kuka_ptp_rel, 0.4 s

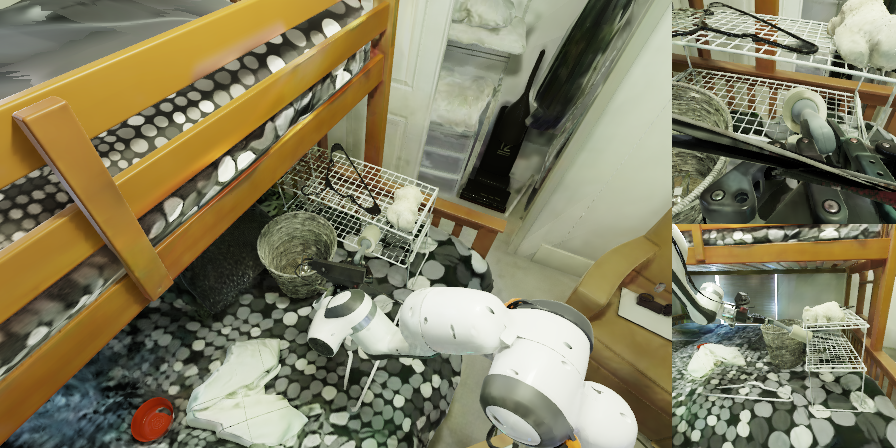R joints 33 11 1 -125 -96 115 -49, 626 174 342, 81 -54 -23, -54 -84 7, 19. Camera 21 418 1213, 65 -19 -74, -28 -96 0

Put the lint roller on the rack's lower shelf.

PTP_REL {A1 -0.70, A2 7.05, A3 -1.71, A4 2.64, A5 -4.65, A6 -4.56, A7 6.29}
GRIP(0.1)
